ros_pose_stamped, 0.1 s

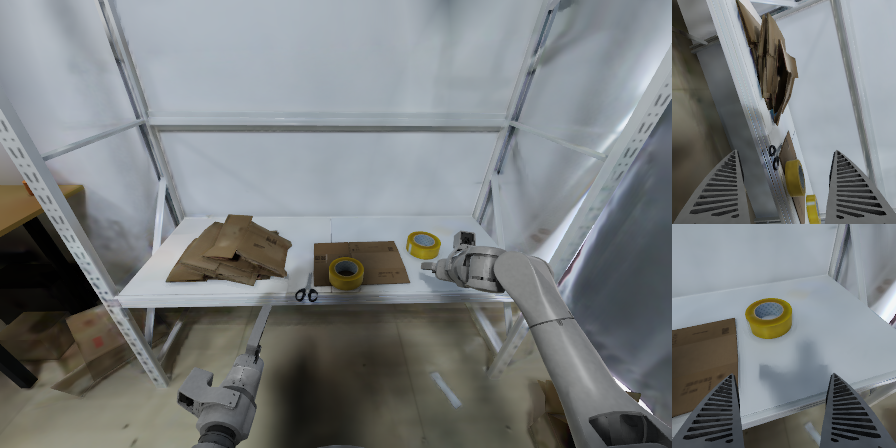R 685 -324 95, 73 -15 -67, -23 -97 -3, 119. L 465 198 99, 98 -4 -19, 17 -27 95, 119. Base. Camera 42 25 673, 84 -1 -54, -1 -100 1
right_pose: {position: {x: 0.6852, y: -0.3243, z: 0.0946}, orientation: {x: 0.908, y: -0.111, z: 0.404, w: 0.031}}
right_gripper: {position: 0.1191}
left_pose: {position: {x: 0.4645, y: 0.1983, z: 0.0993}, orientation: {x: 0.622, y: 0.454, z: 0.499, w: 0.398}}
left_gripper: {position: 0.1190}
base: {forward: 0.0000, left: 0.0000, turn_left: 0.000}

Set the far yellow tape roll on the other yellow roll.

right_pose: {position: {x: 0.6852, y: -0.3244, z: 0.0946}, orientation: {x: 0.907, y: -0.112, z: 0.404, w: 0.031}}
left_pose: {position: {x: 0.4647, y: 0.1981, z: 0.0993}, orientation: {x: 0.622, y: 0.453, z: 0.500, w: 0.397}}
base: {forward: 0.0097, left: 0.0019, turn_left: 0.000}
